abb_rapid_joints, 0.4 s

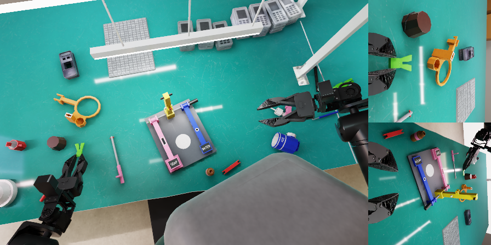R joints 15 -42 -15 -104 -13 5 85, 335 -265 150, 14 84 -53, 99 -16 0, 40. L joints 30 81 -38 -100 70 -36 16, 347 441 27, 84 -8 -54, -8 -100 1, 19. Camera 168 51 861, 27 -6 -96, -21 -98 0
T_ROB_R: MoveAbsJ [14.8,-41.7,-15.1,-104.3,-13.1,4.6,84.6], vmax, fine, tool0;
T_ROB_R: g_MoveTo 40.0;
T_ROB_L: MoveAbsJ [30.0,81.2,-37.9,-100.2,70.1,-35.9,16.2], vmax, fine, tool0;
T_ROB_L: g_MoveTo 19.2;

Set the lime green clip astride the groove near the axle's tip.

T_ROB_R: g_MoveTo 39.9;
T_ROB_L: MoveAbsJ [32.5,87.0,-38.4,-104.4,72.5,-39.3,18.1], vmax, fine, tool0;
T_ROB_L: g_MoveTo 0.0;
